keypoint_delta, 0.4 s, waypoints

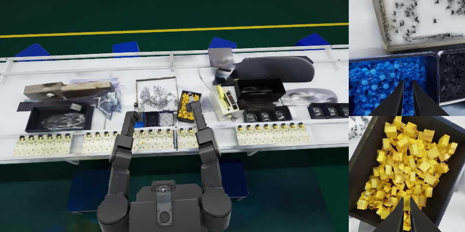R 125 1202 649, -4 90 43, 97 -7 23, 8. L -268 1282 592, 17 94 30, 99 -17 -2, 13. Camera 1329, 0 90 43, 100 0 0

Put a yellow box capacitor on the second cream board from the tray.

R500500500508500502492501498 L499504500496500499505498500
